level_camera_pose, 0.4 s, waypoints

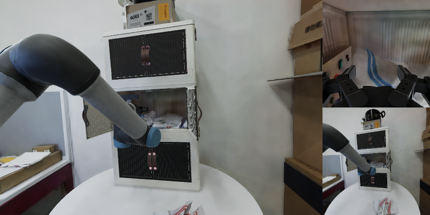R -141 80 934, 14 8 99, 99 0 -14, 76. Camera 487, 0 8 100, 100 5 0
R465520483514508599599500486076

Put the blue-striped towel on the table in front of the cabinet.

R465529489513525596599500486036
